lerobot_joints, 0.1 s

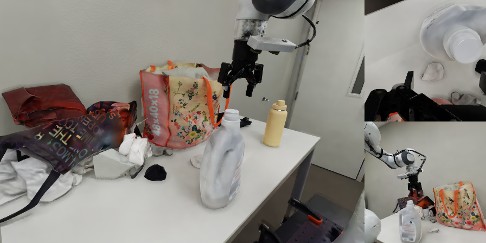R joints 2 -31 8 -138 1 109 20, 395 66 337, 6 -3 -100, 22 98 -2, 88. Camera 31 576 450, 74 -59 -32, -61 -79 6
{"j1.pos": 1.5, "j2.pos": -31.3, "j3.pos": 8.5, "j4.pos": -137.8, "j5.pos": 1.1, "j6.pos": 109.4, "j7.pos": 20.2, "grip.pos": 99}

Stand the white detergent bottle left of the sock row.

{"j1.pos": 1.8, "j2.pos": -31.8, "j3.pos": 10.1, "j4.pos": -137.3, "j5.pos": 3.4, "j6.pos": 106.9, "j7.pos": 25.5, "grip.pos": 100}
